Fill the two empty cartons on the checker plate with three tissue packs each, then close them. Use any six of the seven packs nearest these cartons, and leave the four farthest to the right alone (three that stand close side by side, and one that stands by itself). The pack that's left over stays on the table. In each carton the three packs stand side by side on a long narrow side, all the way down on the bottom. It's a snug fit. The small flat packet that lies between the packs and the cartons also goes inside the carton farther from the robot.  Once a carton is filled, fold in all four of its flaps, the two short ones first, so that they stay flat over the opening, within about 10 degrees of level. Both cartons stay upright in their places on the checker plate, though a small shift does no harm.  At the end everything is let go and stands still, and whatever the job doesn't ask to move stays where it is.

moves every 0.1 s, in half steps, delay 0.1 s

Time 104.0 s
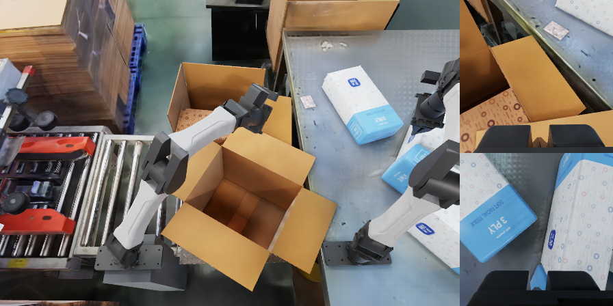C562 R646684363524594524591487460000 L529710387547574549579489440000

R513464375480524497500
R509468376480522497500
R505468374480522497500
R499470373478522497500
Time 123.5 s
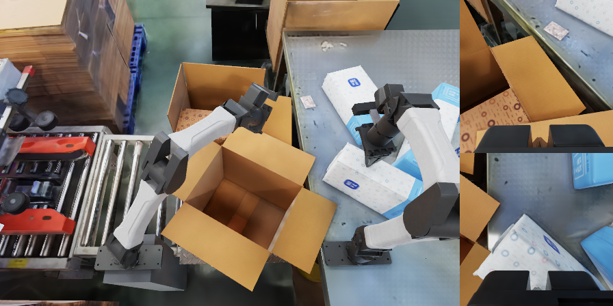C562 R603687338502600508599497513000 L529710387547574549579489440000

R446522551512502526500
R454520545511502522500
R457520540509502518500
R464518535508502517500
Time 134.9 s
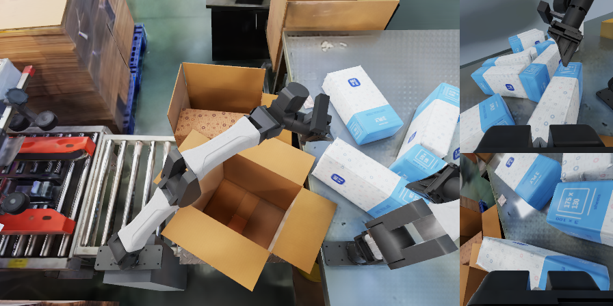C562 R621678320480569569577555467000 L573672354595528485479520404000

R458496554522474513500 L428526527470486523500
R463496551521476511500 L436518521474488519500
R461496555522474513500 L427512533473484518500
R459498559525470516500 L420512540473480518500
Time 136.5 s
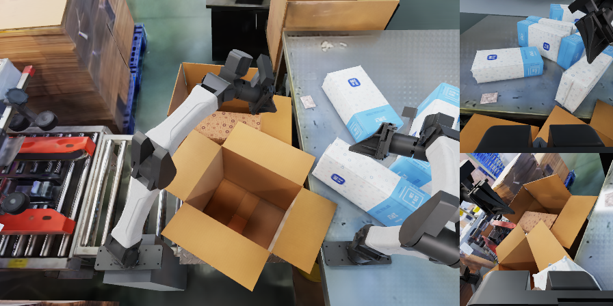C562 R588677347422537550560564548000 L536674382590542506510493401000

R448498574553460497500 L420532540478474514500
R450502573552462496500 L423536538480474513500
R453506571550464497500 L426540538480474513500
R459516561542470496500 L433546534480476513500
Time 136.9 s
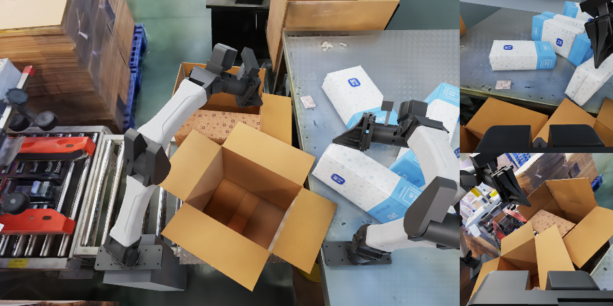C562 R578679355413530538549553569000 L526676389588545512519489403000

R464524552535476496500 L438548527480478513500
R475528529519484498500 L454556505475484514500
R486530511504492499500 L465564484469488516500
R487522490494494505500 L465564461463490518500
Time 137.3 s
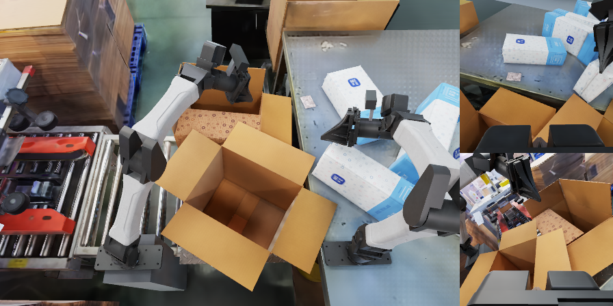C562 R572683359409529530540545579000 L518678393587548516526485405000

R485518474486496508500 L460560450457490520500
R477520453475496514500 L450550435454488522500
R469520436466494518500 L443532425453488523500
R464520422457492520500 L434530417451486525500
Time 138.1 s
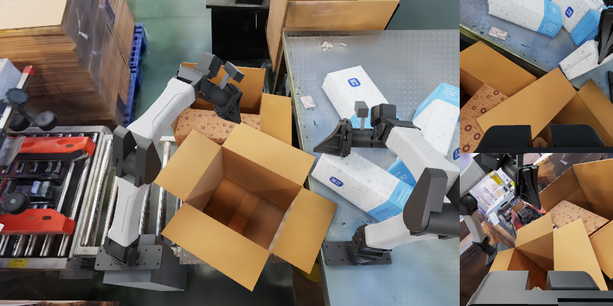C562 R566685349405525521531558575000 L509687377578563500534459415000

R470584420448490501500 L450560437456490528500
R465608411443486498500 L452566441459490529500
R459626403444482495500 L450584440459492531500
R466624405440484493500 L457572453465492527500
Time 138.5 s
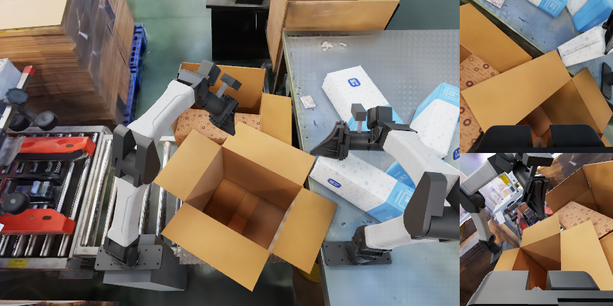C562 R563685347404521517526556579000 L504693369572569490539449423000

R478620409436488491500 L468548471476492521500
R486618408429494489500 L476536485485494516500
R487616407426494488500 L478534487486494515500
R489614406423496488500 L477534490486494515500
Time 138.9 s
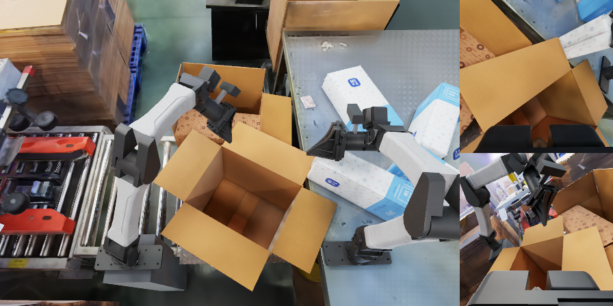C562 R561686347403519515522550584000 L502696366569571485541445427000

R488614404422496489500 L478534491486494515500
R488612404420496488500 L481532492488494514500
R488612404420496488500 L485530494490494510500
R488612401420496488500 L490526497490496507500
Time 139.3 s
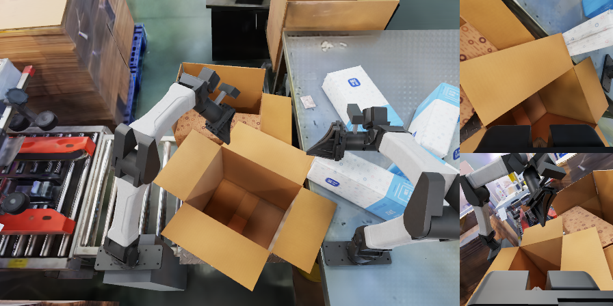C562 R561686347403519515522549584000 L500698365566573484544445429000

R488612401420496488500 L496518498495498504500
R488612401419496489500 L501508502
R488612401419496489500 L504496502
R488610401419496489500 L505492504
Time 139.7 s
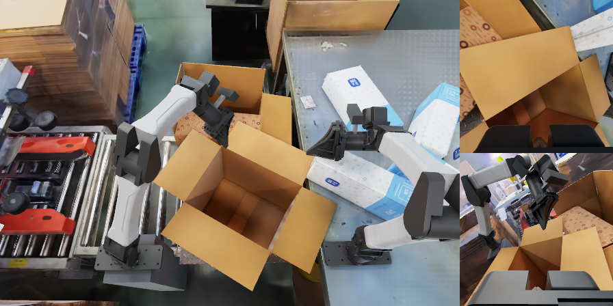C562 R561686347403519515522549584000 L499701364564575482548444432000

R500500500500500500500 L500500500500500500500
hold
R502506499493500500500
R502508496490500500500
R502510496490500500500
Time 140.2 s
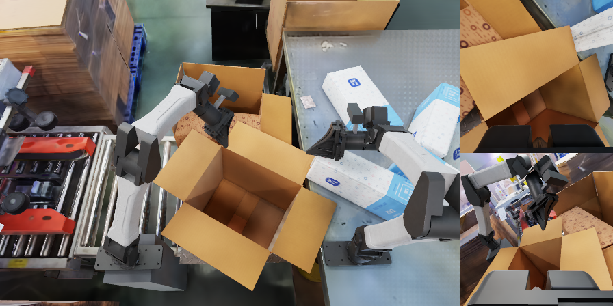C562 R561685348403519515523548585000 L499701364564575482548444432000

R502512496492500499500
R502512499494500499500
R501512502
R502512503
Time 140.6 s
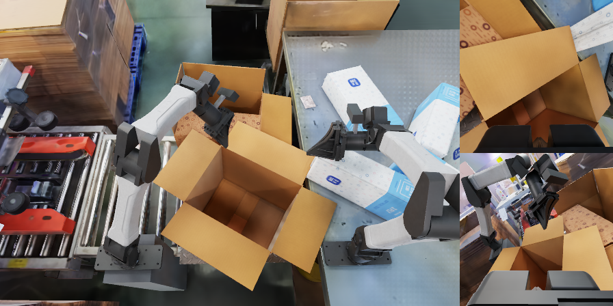C562 R561685347403519514522551583000 L499701364564575482548444432000

R502512503
R502510503
R501508502
R501506502
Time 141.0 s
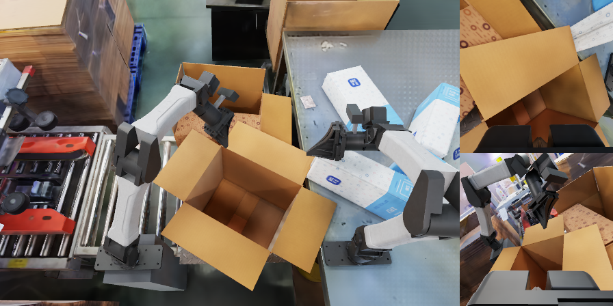C562 R561686347403519514522552583000 L499701364564575482548444432000

R501506502
R501506502
R494494499500498500500 L518500507511510494500
R489484496502496499500 L537500512520520487500
R486474495502494499500 L553498517530530483500
R485464494503494500500 L568496524537536477500
R495460496501498502500 L583488527544540472500
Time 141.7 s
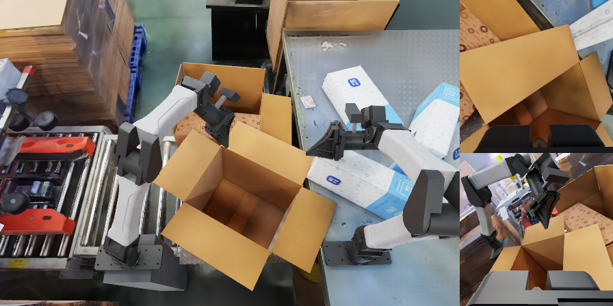C562 R560685347403520513522552583000 L500703365564575482543446428000

R506458501500502503500 L588482526546542468500
R525458506497510500500 L591476527547542467500
R541458514499518498500 L589476525546542465500
R564466522495528496500 L590476522546542465500
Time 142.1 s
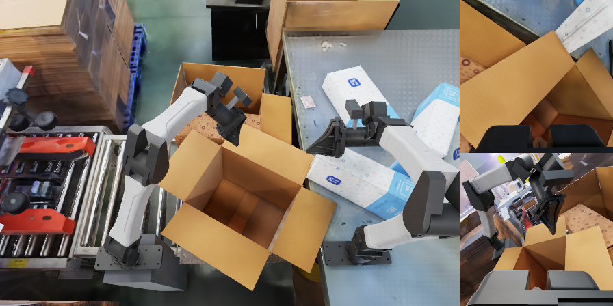C562 R561682348403521513523552582000 L509703367567572483526456414000

R577470522494532495500 L593474520546542465500
R555470513498524497500 L575476516535534471500
R557472509498524497500 L572472516534532472500
R566476508495526496500 L571470514534532472500
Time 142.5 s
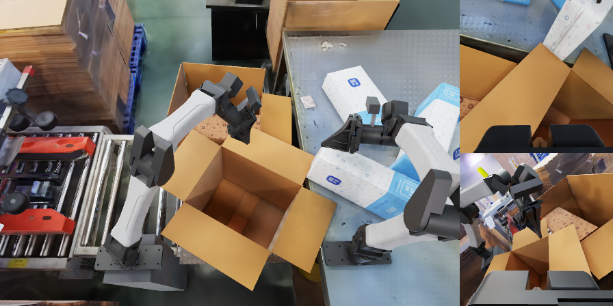C562 R572681352408525528538555574000 L518702368571568484507470405000

R565474506496526495500 L567472512531530471500
R576474508496530495500 L572472506531530471500
R577478502495530496500 L575472503531532471500
R569478498495528496500 L571470504529530473500
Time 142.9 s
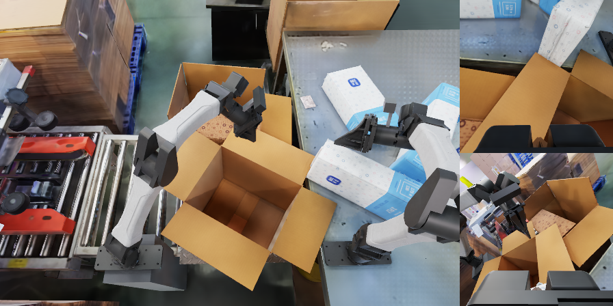C562 R583680354413529540549556566000 L523701369574565483497478402000

R574480494495530496500 L572468503531530471500
R574482492493530498500 L571466501532530473500
R568482491493528498500 L566468500529526473500
R572480486493530498500 L570466500531528471500
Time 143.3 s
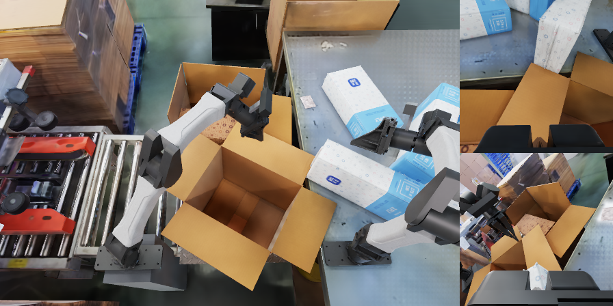C562 R595680353422533553561558554000 L529700369576562483487489402000

R574484482492530496500 L570466497531528471500
R566484480493528498500 L565468496528528474500
R567486476493530498500 L568468496529528473500
R569486472492532499500 L569466495531528471500
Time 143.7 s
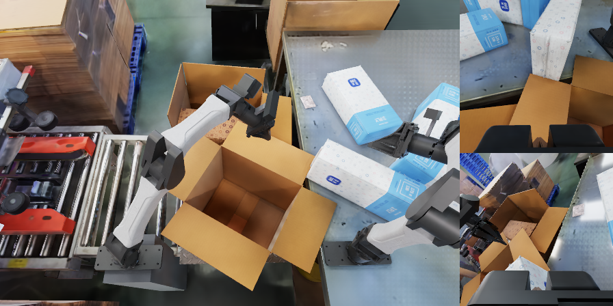C562 R607681351432538563570560540000 L535698369579559482478500403000

R562486473492528499500 L564466494528526474500
R566484468492530499500 L567464492528526474500
R567486462492530499500 L570464490529528473500
R558486464493528500500 L563464490528526474500
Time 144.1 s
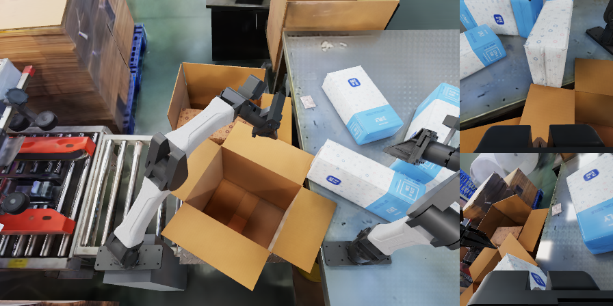C562 R618681347443542571576561524000 L541697369581556481470511405000

R559490458491530502500 L566462488529526473500
R558490454490530503500 L569460488531528471500
R549490458492528503500 L563460490528526474500
R551490451491530502500 L566458488529526473500
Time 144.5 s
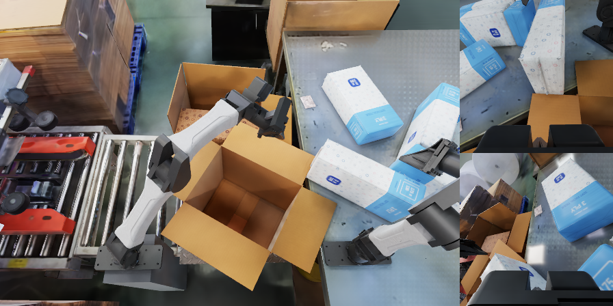C562 R629682340456546577578562507000 L546696368583553479464521409000

R549492445490532503500 L565458483529526473500
R543490450492528503500 L561460484527524472500
R543490445492530503500 L566456480528526471500
R540492440491532504500 L568452481531526469500
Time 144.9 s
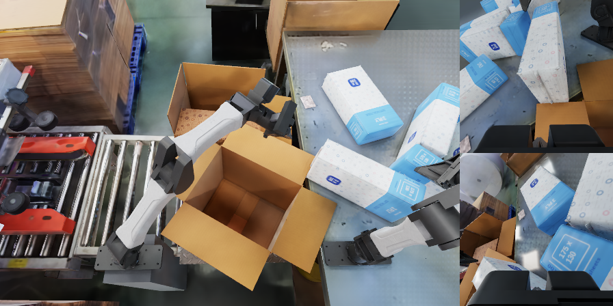C562 R637683332468550580577564491000 L552694367584549478459532414000

R533492447492528503500 L562454483528524471500
R532494440491530504500 L566448480531526469500
R529496435492532506500 L569444478533526467500
R523496445494526505500 L563448480530524470500
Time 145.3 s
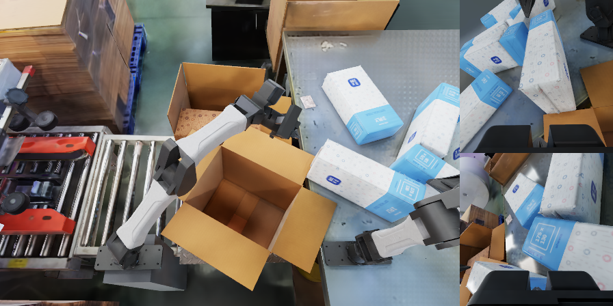C562 R643684322480554582572565475000 L558691365586545477456543421000

R518510444495528506500 L568456474530524470500
R510520450493526508500 L569462472530524470500
R503526455494526509500 L567470472530524470500
R495532474496518505500 L556486475523520477500
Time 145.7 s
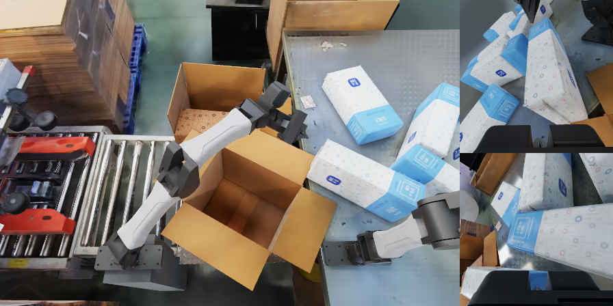C562 R647686313490557582565566462000 L564688364588540475455555429000

R492530496500508500500 L544498479517516482500
R493526508 L534510482510512487500
R500518513501502492500 L528516484507512490500
R502512513503502490500 L524518482506510491500
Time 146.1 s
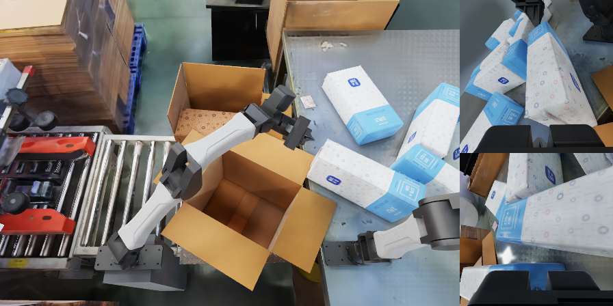C562 R645692310491558581560568458000 L568690363589538475455560434000

R502508513503502490500 L524514482506510491500
R502508513503504490500 L523514480506510491500
R501506514504504492500 L524502479506510491500
R499504516504504492500 L527500479507510490500
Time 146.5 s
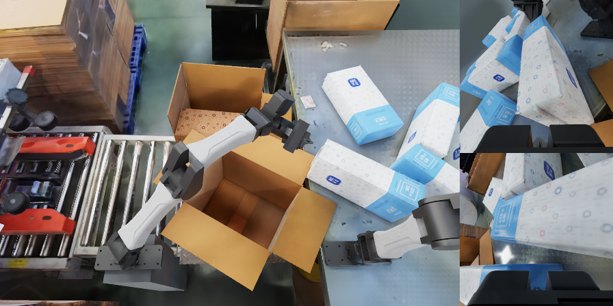C562 R644696311490558581561568459000 L568694362589539474455559433000

R502496513504504492500 L524496479506510491500
R503492510504504492500 L523498480506510491500
R504488509504504492500 L521498481504510492500
R504486509504504492500 L520500483504510492500
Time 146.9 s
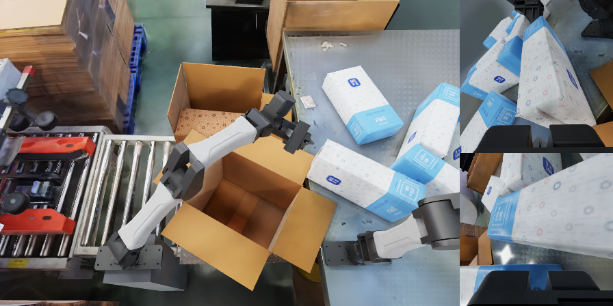C562 R644697312490558581561568459000 L569694362589538474455560434000

R504486509504504492500 L518500481504510492500
R503486508504504492500 L518498481504510492500
R502488509504504495500 L517498482504508495500
R500492507 L512498486504506495500
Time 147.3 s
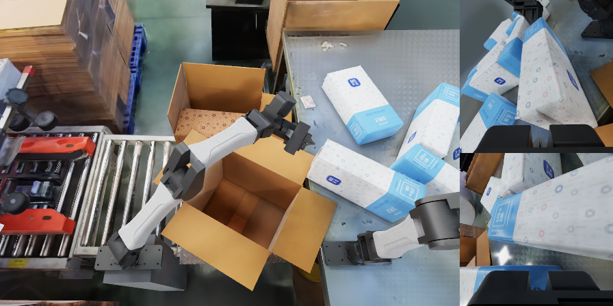C562 R644696312492559581563566458000 L570694361589537473455561435000

R500496507 L507500492
R501496504
R501496504 L498494504
L496492505
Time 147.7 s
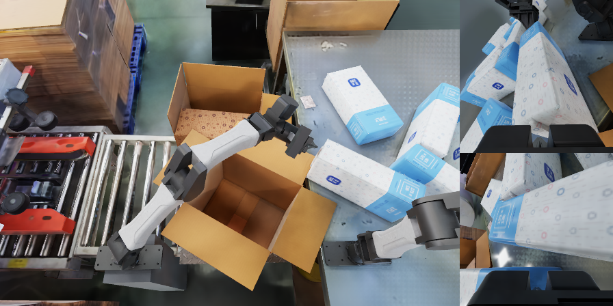C562 R644696313493558581562566458000 L572695359589535471455563437000

L495494504
L495496504
L497494502
L498490501
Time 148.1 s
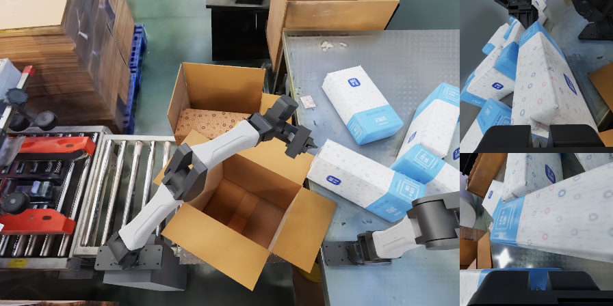C562 R644695313493557582562566458000 L572695359589535471454563437000

L498488501
L498490501
R491500504 L506490495516508498500
R483500510 L516490488529514495500
R474498515501500504500 L523488477535520493500
R469496516502500509500 L527492467532522493500
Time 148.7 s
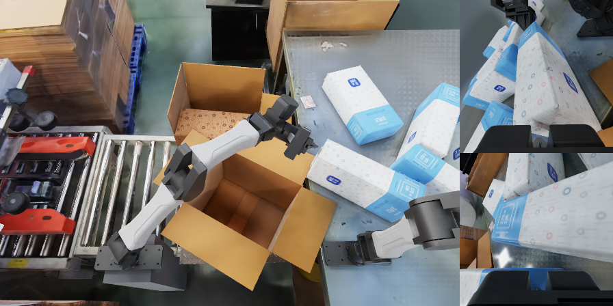C562 R642695314492557582563566459000 L573693360589535471454571446000

R468494514502502516500 L531498449521522494500
R455490514504502525500 L532508436508522497500
R447486513506502531500 L532506426500524497500
R437480513506502538500 L538502408496528495500
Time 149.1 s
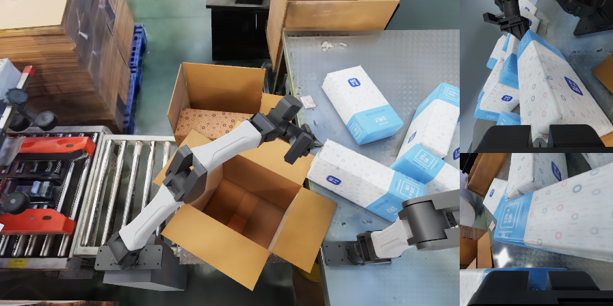C562 R641695315493558581563566459000 L575690358589535469454577456000

R429476509504502542500 L535492398492530496500
R421470505501504547500 L533484387489534496500
R414466495496506548500 L523466382484536495500
R406460486490510550500 L516450375481538494500
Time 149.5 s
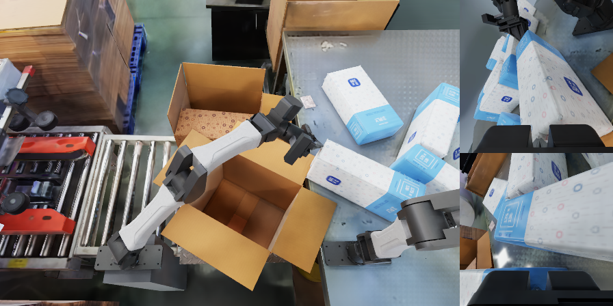C562 R641695315494558581563565458000 L575690357588535469454577456000

R403452481488512547500 L511426372481538492500
R406452488492510549500 L511426376481536492500
R408444492495512546500 L507404374484536489500
R413448501502510549500 L512406380488534487500
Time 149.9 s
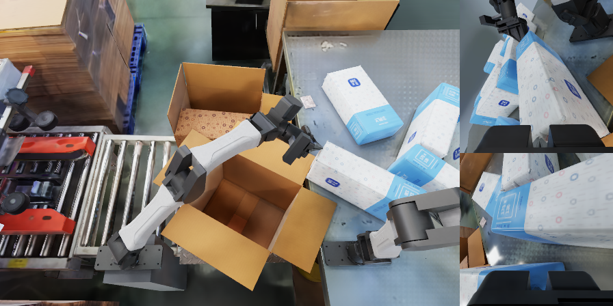C562 R639694311498566575564559451000 L574690355587535465452575455000

R418450507505510549500 L514408386489534486500
R422454514509508548500 L518410391491532484500
R424440515509508538500 L519386390496534478500
R425438517511508537500 L521386391496532478500
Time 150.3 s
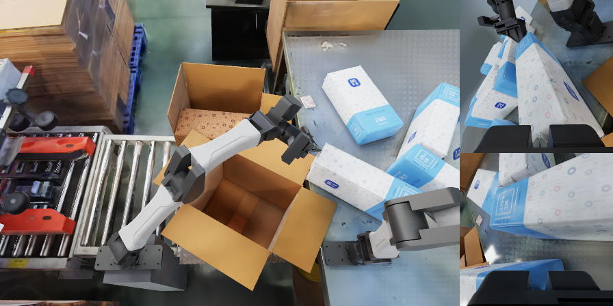C562 R637693309499569573563557447000 L572689353586535463450573454000

R425440517511508537500 L522386393497532477500
R424450520513508543500 L524388396497530477500
R424460520512508546500 L524388399499530476500
R424460520513508548500 L524388399499530476500
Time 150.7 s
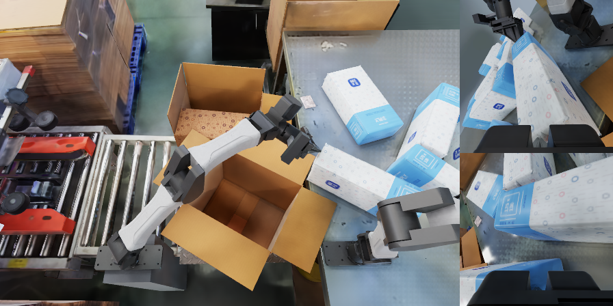C562 R637690309502569572565554447000 L572689352585536462449572453000

R424460520512506546500 L525388398499530476500
R424462520512506546500 L527388399499530476500
R424460520512506546500 L525390401499530476500
R424462520512506546500 L527390399499530476500
R424462520512506546500 L527388399499530476500
R424460520512506546500 L527388399501530474500
R424460520512506546500 L527388399501530474500
R424460520512506546500 L525388401501530474500
R500500500500500500500 L500500500500500500500
hold
L502496493
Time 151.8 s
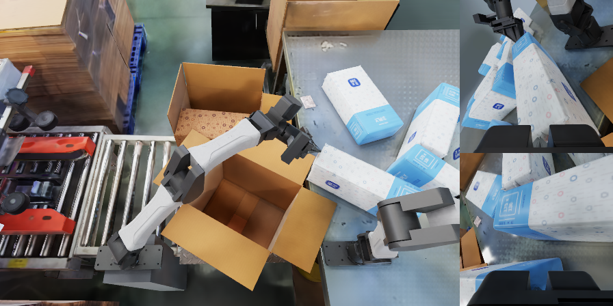C562 R638691309503569572566553446000 L572689352585536461449571452000

R488498501502500506500 L502496493
R486496501502500509500 L502494493
R486496501500500507500 L502494493
R495500506500500507500 L504498502
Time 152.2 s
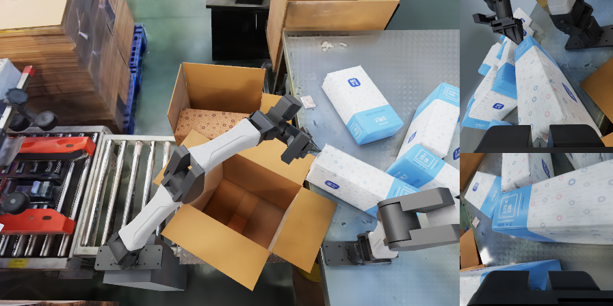C562 R638691309503569572566553446000 L572689352585536461449571452000

R503504510502500506500 L506500511
R511508504502498509500 L498506514497502490500
R515512496503496510500 L488512514494502482500
R517514492503496510500 L485514506493502480500
R512514489502494509500 L491496502492500473500
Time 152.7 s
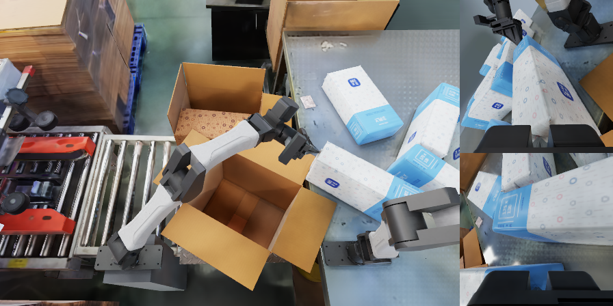C562 R639692310499568573564556448000 L571695353585533460449571451000

R504512489502492506500 L500456510498496464500
R504512489502492506500 L502426516501496459500
R502514489502492506500 L506412521505496456500
R500516490500492507500 L506416518503496458500
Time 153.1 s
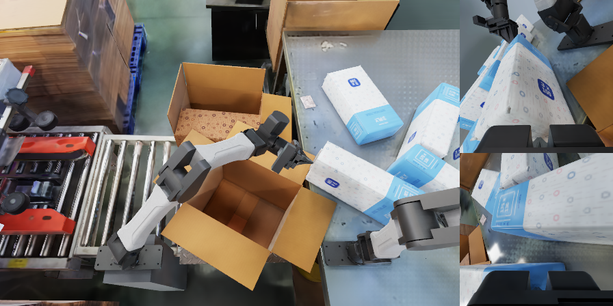C562 R639693309494566575563561451000 L570704350588522458456572446000

R497516490500490507500 L504428515500496460500
R497512490499492506500 L500438513500496470500
R498510491498494504500 L500440513501496479500
R498506491 L498448514502496486500
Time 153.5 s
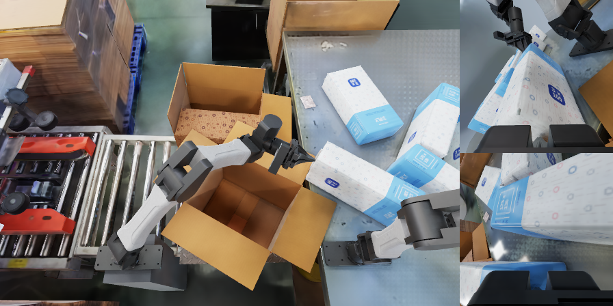C562 R639695309491565576563562454000 L570700351591510459466577445000

R500506490 L497456512501498492500
R500506490 L496462511500498493500
R500506490 L496464511501498494500
R501506492 L496468511
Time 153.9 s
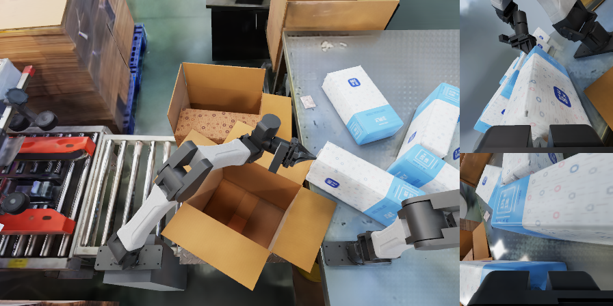C562 R638695309490565576563563455000 L571699351591508459468578445000

R501504492 L496474508
R502504493 L496478505
R502502493 L500486503
R501502494 L500494500
